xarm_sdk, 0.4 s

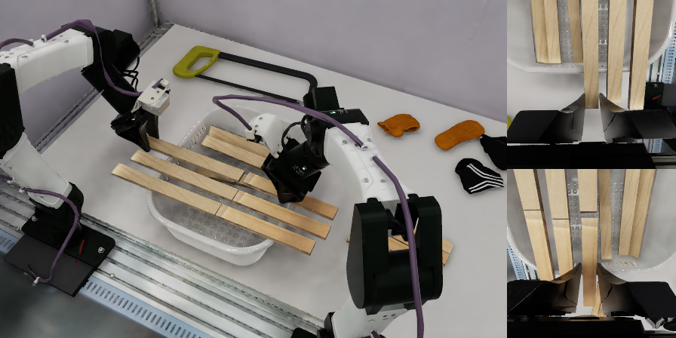R 229 -89 146, 1 56 -83, 100 -1 0, 28. L 225 222 143, 1 -67 -75, -100 -2 0, 28. Camera -300 -279 904, 56 28 -78, 44 -90 0
right.set_servo_cartesian([229.1, -88.9, 146.3, 179.8, -34.3, 89.8])
right.set_gripper_position(269)
left.set_servo_cartesian([224.9, 221.6, 143.0, -180.0, -41.7, -89.0])
left.set_gripper_position(268)

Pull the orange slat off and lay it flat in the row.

right.set_servo_cartesian([226.6, -111.8, 183.6, 179.4, -34.3, 91.0])
right.set_gripper_position(136)
left.set_servo_cartesian([226.3, 221.8, 172.4, -179.8, -41.6, -89.2])
left.set_gripper_position(144)
